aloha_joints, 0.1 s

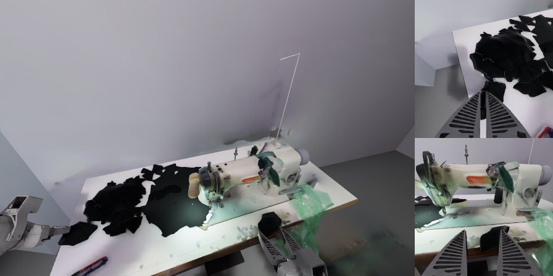R joints -108 -48 -13 -127 23 14 -28, 358 -196 73, 93 17 -34, 18 -98 1, 68. L joints 102 50 -50 -119 -58 61 -9, 369 532 71, 53 -1 -85, -2 -100 0, 8. Base. Camera 50 23 667, 84 1 -54, 1 -100 0
[1.781, 0.878, -0.870, -2.072, -1.009, 1.064, -0.154, 0.07, -1.889, -0.837, -0.235, -2.220, 0.393, 0.243, -0.485, 0.57, 0.000, 0.000, 0.000]

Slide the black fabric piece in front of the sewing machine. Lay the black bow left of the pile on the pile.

[1.781, 0.897, -0.957, -2.114, -1.057, 1.151, -0.162, 0.00, -2.017, -0.885, -0.166, -2.307, 0.393, 0.256, -0.517, 0.92, 0.000, 0.000, 0.000]
